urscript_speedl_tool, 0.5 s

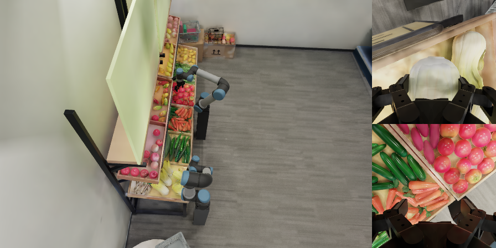R -54 2064 1904, 0 100 1, 70 -1 72, 85. L 22 2352 929, -32 88 -35, -29 -44 -85, 69. Camera 2679, 1 83 57, 100 -1 0

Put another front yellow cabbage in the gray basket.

speedl(in_tool([0.000, 0.000, 0.000, 0.00, 0.00, 0.00]), a=5) # right
rq_move(0) # right
speedl(in_tool([0.003, 0.169, -0.079, 0.13, 0.18, -0.32]), a=5) # left
rq_move(167) # left
